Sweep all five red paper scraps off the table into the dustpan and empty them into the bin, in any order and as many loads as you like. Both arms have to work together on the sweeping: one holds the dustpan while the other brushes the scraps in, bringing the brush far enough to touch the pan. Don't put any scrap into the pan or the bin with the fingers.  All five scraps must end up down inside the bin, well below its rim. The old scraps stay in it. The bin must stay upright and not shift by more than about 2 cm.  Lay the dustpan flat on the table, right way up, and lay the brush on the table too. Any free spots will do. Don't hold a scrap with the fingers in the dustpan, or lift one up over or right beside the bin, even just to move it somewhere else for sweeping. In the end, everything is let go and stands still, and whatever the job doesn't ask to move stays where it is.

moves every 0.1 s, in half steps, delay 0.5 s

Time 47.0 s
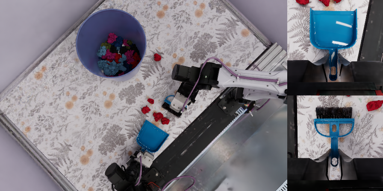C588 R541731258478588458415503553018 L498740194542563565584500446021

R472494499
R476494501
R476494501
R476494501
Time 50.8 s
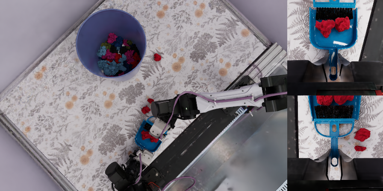C588 R521733234475588460416500554018 L496740194538567564585500448021

R547436557496506504490 L457448531518508498490
R550458557494512505490 L444466540521516490490
R553476559494516501490 L441480549526526481490
R547494543494512499490 L463476548531526487490
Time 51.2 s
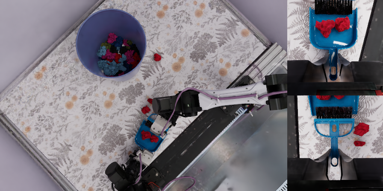C588 R523730238475589461417501555018 L496740194538567563586500448021

R547506543494512497490 L459470563539528490490
R545512543494514497490 L458466573543530491490
R540512536494510497490 L463468564537522488490
R537512544494514499490 L459474567531522489490
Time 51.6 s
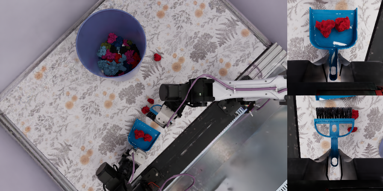C588 R526720247468588464421497561018 L488736196538568563586500448021

R535514542494514501490 L461468565529522493490
R534516535494512501490 L466466560523518491490
R530518537494514503490 L468470558517518492490
R522516534496512504490 L475468551510518495490
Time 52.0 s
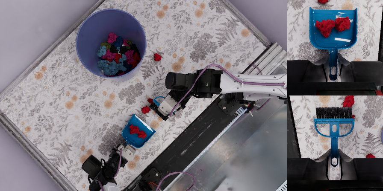C588 R530720255465587466427498568018 L479738202550561561578499437021

R520516534494512505490 L476466553506518495490
R520516534496512504490 L479472549502516498490
R522532518496506502490 L495486529496512498490
R526548503494502501490 L506498515494506497490
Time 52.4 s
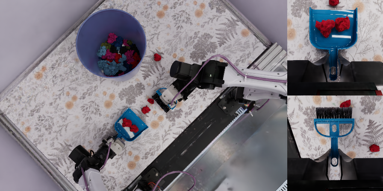C588 R534722262464588469434500575018 L470738210556558559570504429021

R524542495 L511500507493502495490
R509534491498498500490 L518510498491498495490
R493524489500496500490 L522516496490496497490
R489526487 L527520493488496497490
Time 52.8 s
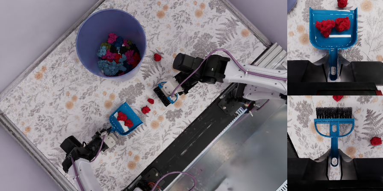C588 R536724268461588472441500581018 L464735218560559555563508423021

R494528487 L527518493489496495490
R495518490502500496490 L518506498494494497490
R495508494 L508496501498492496490
R494502497502502498490 L508492503500492496490
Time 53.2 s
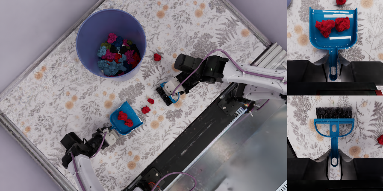C588 R538729268462588471442502581018 L464737219560562550560506420021

R488496499502502502490 L508492503
R484492500 L508492503
R482490500504500504490 L509492505502496500490
R484492500 L507492505
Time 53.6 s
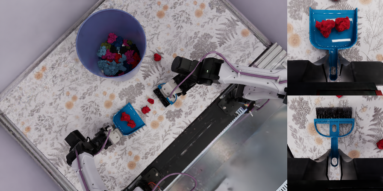C588 R536731266463588471441502580018 L466741217560565546560502420021

R490496501 L505492506
R496498502 L502492504
L502494502
L502496500
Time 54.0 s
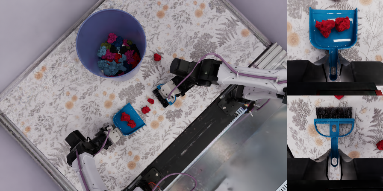C588 R535731266463589472441501581018 L467741217560566546561500421021

L502496500
L502498500
L504496500
L504498500
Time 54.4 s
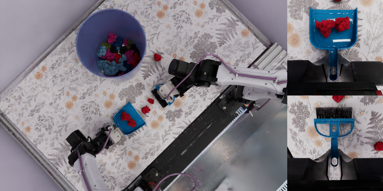C588 R533730266463589473441500581018 L467740218559566547562502421021

L504498502
L504498500
L504498500
L504498500
L504498502
R492500497500504500490 L500502496496500502490
R481498492500508500490 L493508493495500507490
R457498475500508500490 L493508493495500507490
R437498461498508500490 L491508493495500507490
R448500467 L491508493495500507490
R452502469498504500490 L489506495495500507490
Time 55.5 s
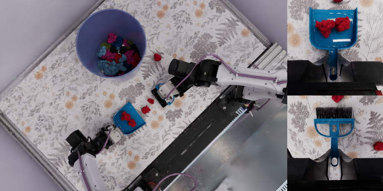C588 R533730266462589473441500581018 L467740218559566547562502421021

R456500469 L489508495495500507490
R452498465500502498490 L491508495495500507490
R454500463 L491506495495500507490
R463498472500500498490 L492504497496500504490
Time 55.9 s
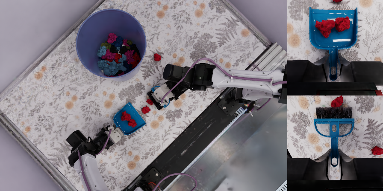C588 R527730262462589474442500581018 L467740217559566547562501421021

R469498477 L494504497
R470496479 L494504499
R471498477 L494504499
R473502477 L494504499
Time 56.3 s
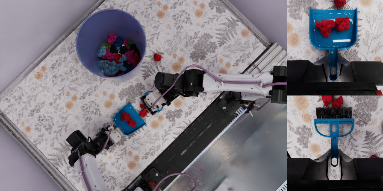C588 R520730256462589473442500581018 L467741217558566547562501421021

R475504477 L494504499
R477506476 L494504499
R475506477 L496504500
R477506476 L496502500
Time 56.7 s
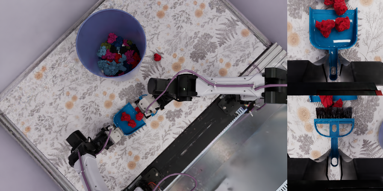C588 R514729253461588473442499581018 L467741217558567547562501422021

R479506478 L496502500
R486506483502500496490 L496502500
R489506487
R507524493501500494490
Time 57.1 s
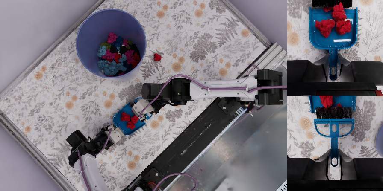C588 R508728249461588473442499581018 L467741217558567546562501422021

R520542498501500490490
R526550501501500490490
R528556501501502488490
R526548501501502490490
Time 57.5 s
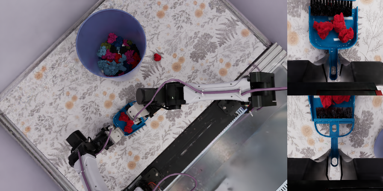C588 R503728246461588473441499581018 L467741216557568546562500421021

R526542501501500488490
R533510510501500490490
R537480522501500494490
R539476524501500494490
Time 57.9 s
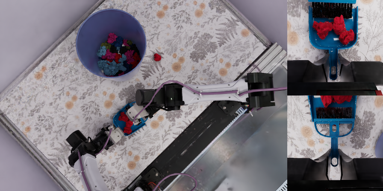C588 R504730245461588473441499581018 L467741216557568546562500421021

R556452532501500494490 L489480511502500504490
R565434543 L480460520507500507490
R569430561500496498490 L506464513508492497490
R572438573500492498490 L542474499510484483490
